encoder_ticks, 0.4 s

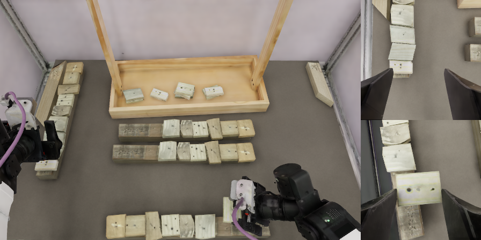R joints 28 44 31 -37 -36 -42, 146 -134 132, 16 77 -61, 99 -16 6, 66. L joints 22 63 52 -31 15 13, 304 386 196, 76 2 -65, 2 -100 0, 80. Camera -20 6 875, 51 1 -86, 1 -100 -1
2365,2548,2403,1629,1633,1575,66,2294,2761,2645,1701,2224,2197,80

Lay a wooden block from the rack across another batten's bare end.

2397,2551,2299,1700,1616,1581,24,2294,2761,2645,1701,2224,2197,80
